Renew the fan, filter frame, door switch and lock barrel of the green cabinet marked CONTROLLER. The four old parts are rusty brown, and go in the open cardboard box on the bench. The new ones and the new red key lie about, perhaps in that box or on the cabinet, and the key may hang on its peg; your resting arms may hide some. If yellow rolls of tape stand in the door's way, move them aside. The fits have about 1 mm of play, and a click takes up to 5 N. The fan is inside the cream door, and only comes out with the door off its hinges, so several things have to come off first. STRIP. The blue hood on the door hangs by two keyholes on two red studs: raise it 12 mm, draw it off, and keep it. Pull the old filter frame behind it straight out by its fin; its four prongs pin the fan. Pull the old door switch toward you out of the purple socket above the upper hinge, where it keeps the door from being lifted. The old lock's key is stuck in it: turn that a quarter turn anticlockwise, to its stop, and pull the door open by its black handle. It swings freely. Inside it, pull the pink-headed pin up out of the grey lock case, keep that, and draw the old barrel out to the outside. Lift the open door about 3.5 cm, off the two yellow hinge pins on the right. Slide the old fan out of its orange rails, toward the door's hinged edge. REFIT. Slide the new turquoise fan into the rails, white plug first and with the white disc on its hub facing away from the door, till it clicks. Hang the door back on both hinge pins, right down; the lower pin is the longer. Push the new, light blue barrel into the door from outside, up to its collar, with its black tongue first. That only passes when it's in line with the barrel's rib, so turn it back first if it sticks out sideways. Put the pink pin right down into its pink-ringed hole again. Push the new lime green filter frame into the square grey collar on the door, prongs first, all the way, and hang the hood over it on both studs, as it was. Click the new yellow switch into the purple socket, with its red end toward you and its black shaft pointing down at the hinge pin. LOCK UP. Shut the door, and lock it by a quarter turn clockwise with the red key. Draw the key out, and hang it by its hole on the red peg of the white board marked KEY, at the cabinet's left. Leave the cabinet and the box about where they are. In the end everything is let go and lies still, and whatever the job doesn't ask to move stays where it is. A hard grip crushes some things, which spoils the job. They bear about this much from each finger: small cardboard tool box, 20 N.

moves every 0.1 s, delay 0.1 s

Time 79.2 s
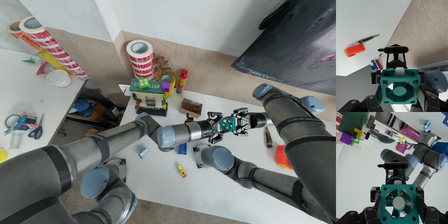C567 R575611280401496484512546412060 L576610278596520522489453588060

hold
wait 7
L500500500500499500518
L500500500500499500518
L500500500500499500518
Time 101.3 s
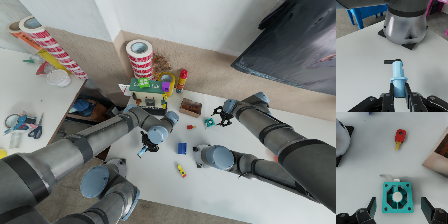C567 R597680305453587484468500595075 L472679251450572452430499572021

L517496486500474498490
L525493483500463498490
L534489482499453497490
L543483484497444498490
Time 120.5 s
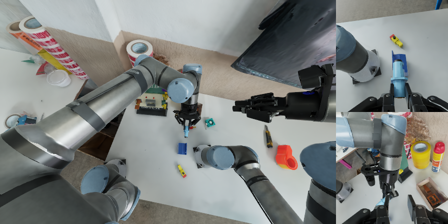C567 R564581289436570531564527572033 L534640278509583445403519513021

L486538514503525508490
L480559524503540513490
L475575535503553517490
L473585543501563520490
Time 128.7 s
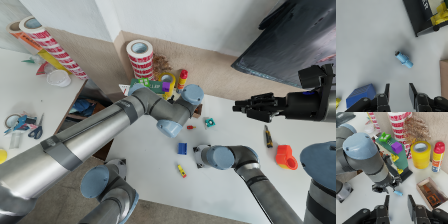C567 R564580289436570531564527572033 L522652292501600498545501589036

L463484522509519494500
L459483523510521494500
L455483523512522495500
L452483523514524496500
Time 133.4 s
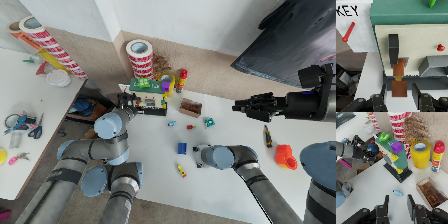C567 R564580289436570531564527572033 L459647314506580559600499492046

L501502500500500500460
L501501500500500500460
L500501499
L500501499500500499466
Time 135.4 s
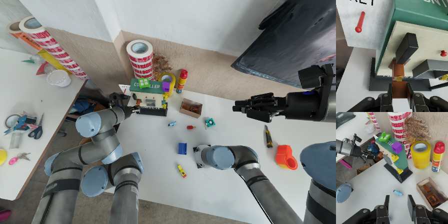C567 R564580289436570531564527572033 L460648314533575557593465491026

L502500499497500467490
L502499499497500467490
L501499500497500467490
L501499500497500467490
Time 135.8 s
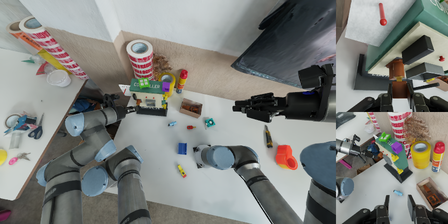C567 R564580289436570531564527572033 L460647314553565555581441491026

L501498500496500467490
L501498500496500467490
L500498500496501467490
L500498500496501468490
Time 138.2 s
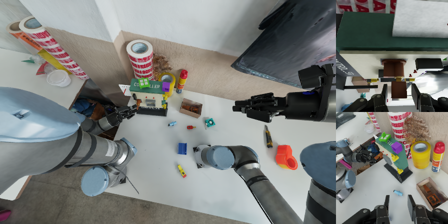C567 R564580289436570531564527572033 L461646314586490550489401498043

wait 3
L494501497
L489502494
L488502494
L486501491
L484500489501500501500
L483499487502501501500
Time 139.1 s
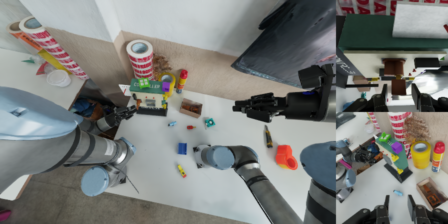C567 R564580289436570531564527572033 L458646312586490550489401498043

L484499487
L485497485504503502500
L487495484506505503500
L488493483507506504500
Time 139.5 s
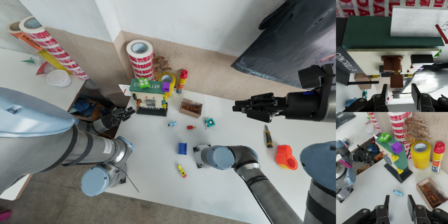C567 R564580289436570531564527572033 L455646309587490548491401495043

L489491483508506505500
L491493487506505504500
L493493487506505504500
L494493488506505503500
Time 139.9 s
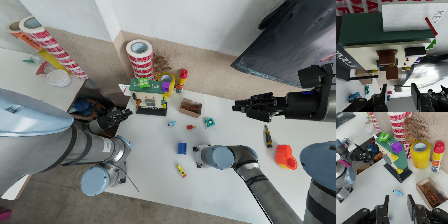C567 R564580289436570531564527572033 L452644305590490543494401490043

L494493488506505503500
L494493488506505503500
L495494489505505503500
L495494490505504503500
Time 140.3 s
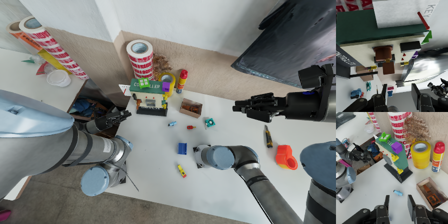C567 R564580289436570531564527572033 L451642302592491538496401485043

L495495490504504503500
L496495492504503502500
L496496492503503502500
L497496493503502502500
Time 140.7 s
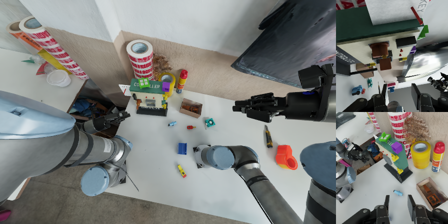C567 R564580289436570531564527572033 L450641299593492535498402482043

L497497494503502502500
L497497494503502502500
L497497495503502501500
L497497495502502501500
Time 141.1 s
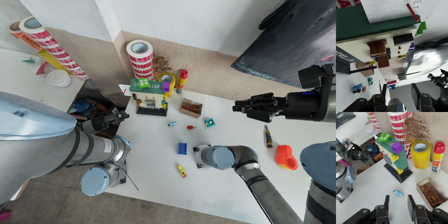C567 R564580289436570531564527572033 L450641298594492534499402480043

L498497496
L498498496502502501500
L498498496
L498498496
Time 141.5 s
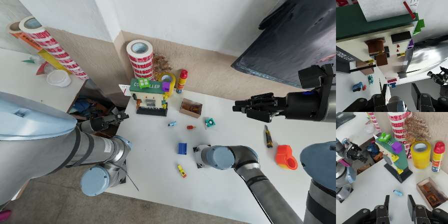C567 R564580289436570531564527572033 L449640297594493532500402479043

L498498496502501501500
L498496497
L499494498
L499494499
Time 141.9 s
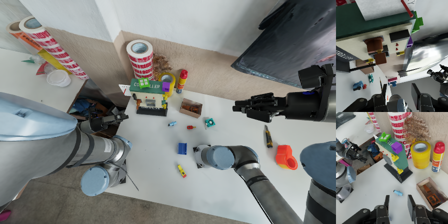C567 R564580289436570531564527572033 L449639296595493531500403478043

L499495500
L499497500
L499498500
hold
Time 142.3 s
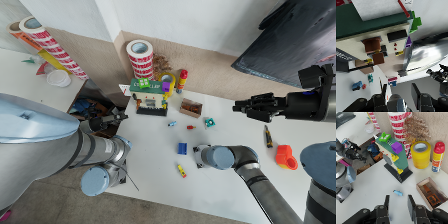C567 R564580289436570531564527572033 L449638296595493531500403477043

hold
L501500499502501501500
L503503496506505506500
L507508491514511512500
L511514485523519520500
L512519480534528527500
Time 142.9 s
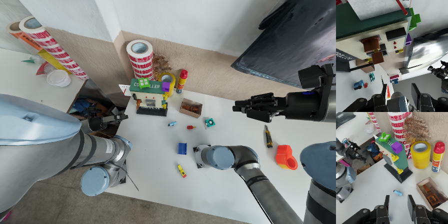C567 R564580289436570531564527572033 L450639295597497526505405470043

L511523477544537533500
L507525477553546537500
L501525481561555539500
L494521490567563539500
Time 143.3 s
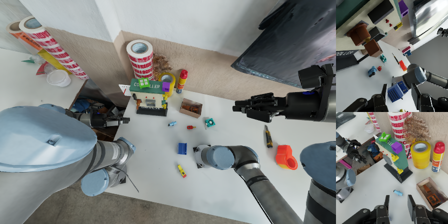C567 R564580289436570531564527572033 L452645289598522498515426435043

L487514502572571537500
L484503517574577535500
L483489532574582533500
L487472546572585532500
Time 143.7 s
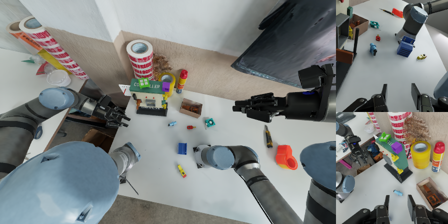C567 R564580289436570531564527572033 L449648289573562470481476405043

L494454557568585530500
L504437564564583529500
L514423565559579527500
L523414561554572525500
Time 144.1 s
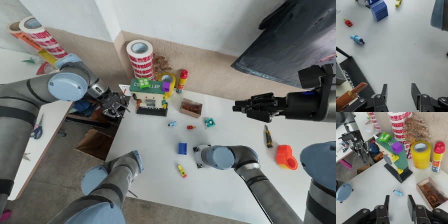C567 R564580289436570531564527572033 L448635304527594481418512444043

L528411554548564523500
L531415544541554520500
L529425533533543517500
L523443522524531512500
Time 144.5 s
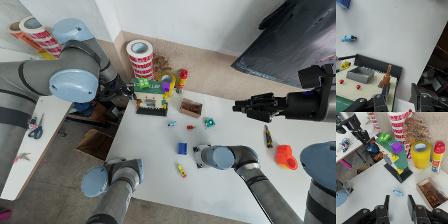C567 R564580289436570531564527572033 L453618315507600506401508489043

L516462514515519508500
L510478508508511505500
L505488504504506502500
L503494502502503501500
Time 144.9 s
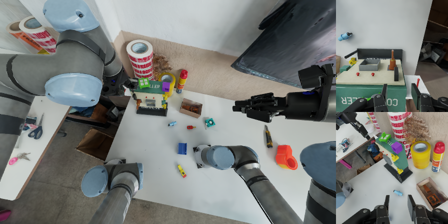C567 R564580289436570531564527572033 L457609318502599517400501505043

L502497501
hold
hold
hold
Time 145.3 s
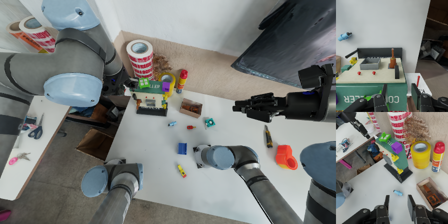C567 R564580289436570531564527572033 L457608319502598518400501507043

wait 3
L500507501
L500513501
L500513501
L500518502499500500490
L500520502499500500490
L500523503499500501490
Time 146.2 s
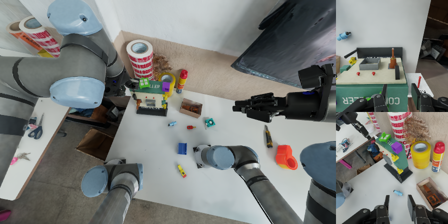C567 R564580289436570531564527572033 L457611319502598518400501506043

L500521502
L500522503
L500523503
L501524503
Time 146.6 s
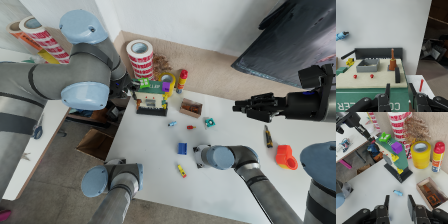C567 R564580289436570531564527572033 L457616320501598518400500507034

L501522502
L501523502
L500523502
L500524503
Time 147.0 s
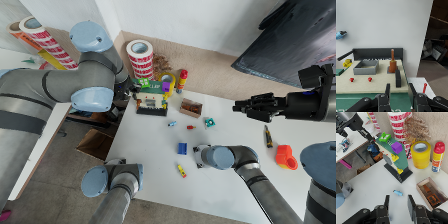C567 R564580289436570531564527572033 L458621321501598518400500507034

L500520502
L500521502
L500522502
L500519502
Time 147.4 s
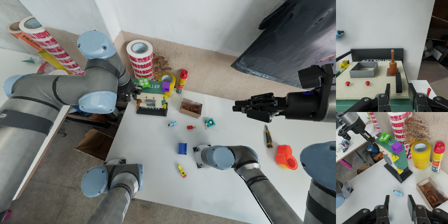C567 R564580289436570531564527572033 L458625321501598518400500507034

L500518502
L500518502
L500515502
L500513501
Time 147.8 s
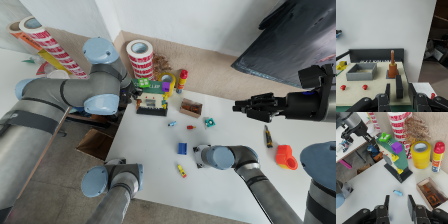C567 R564580289436570531564527572033 L458629322501598518400500507034

L500510501
L500507500
L500505500499499500466
L500503500499499500466
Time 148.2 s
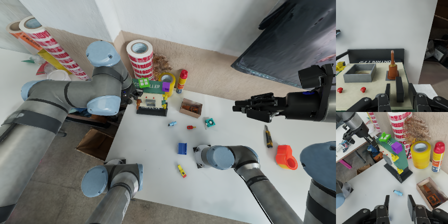C567 R564580289436570531564527572033 L458631322501598518400500507034

L500503499499499500466
L500502499
L500501499500500500478
L500501499500500500486
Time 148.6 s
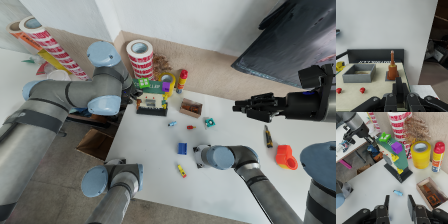C567 R564580289436570531564527572033 L458632322501599517400500506013

L500501499500500500486
L500501499500500500486
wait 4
L501500493500497500490
L501500487500493500490
L501500486500492500490
L502500482500490500490
L502500480500488500490
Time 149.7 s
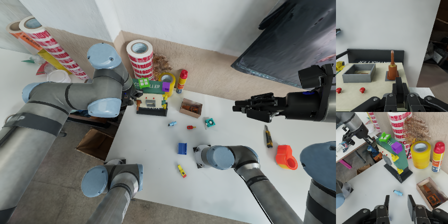C567 R564580289436570531564527572033 L458632319500598518400500499013

L503500477500487500490
L503500477500487500490
L504500476500486500490
L505500476500486500490
